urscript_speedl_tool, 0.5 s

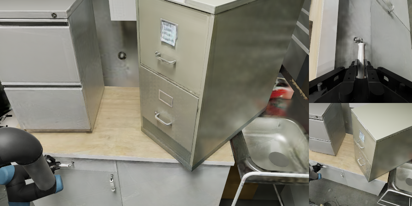R -514 1053 825, 42 62 67, -4 74 -67, 12. Camera 976, 0 61 79, 100 0 0

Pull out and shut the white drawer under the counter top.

speedl(in_tool([0.003, 0.009, -0.009, 0.00, 0.00, 0.00]), a=5)
rq_move(255)
